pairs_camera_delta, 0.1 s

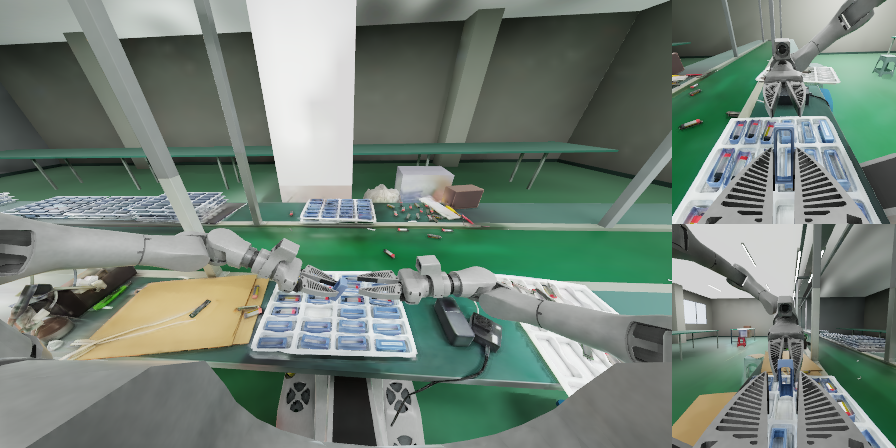R 79 178 554, -100 2 2, 1 -50 86, 38. L -8 194 570, 89 40 21, -3 52 -85, 25. Base. Camera 577, -2 -86 -50

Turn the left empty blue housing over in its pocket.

R: position x=+0 y=-1 z=+0 grip=+1 | L: position x=+5 y=-6 z=-3 rotation rx=-0.3 ry=+3.3 rz=-6.9 grip=-25 | base forward=+0 left=+0 turn_left=+0.0
